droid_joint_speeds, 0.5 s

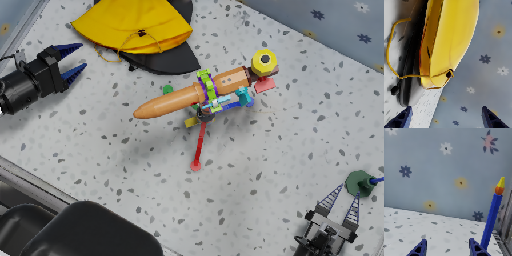R joints 10 -26 0 -83 -10 -29 -85, 430 -391 146, 100 2 9, 0 -98 20, 39. L joints 12 31 12 -93 101 33 53, 416 347 108, 88 -28 -38, 45 25 85, 63. Camera 191 -101 1317, 16 9 -98, 48 -87 0

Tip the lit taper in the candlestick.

[0.00, -0.03, -0.05, 0.06, -0.20, 0.16, 0.24, 0.62, -0.22, -0.11, 0.06, 0.38, -0.04, -0.08, 0.56, 0.40]
